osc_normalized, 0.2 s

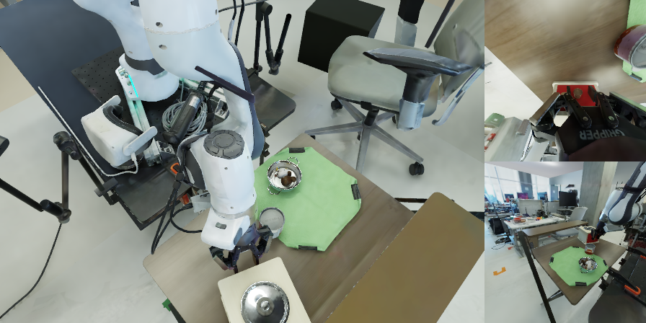R 595 -146 64, 31 -12 -94, 32 95 -1, 48. Camera 760 -299 810, -43 37 -82, 65 76 0

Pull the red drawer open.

[0.000, 0.000, 0.000, 0.003, 0.004, -0.009, -0.08]
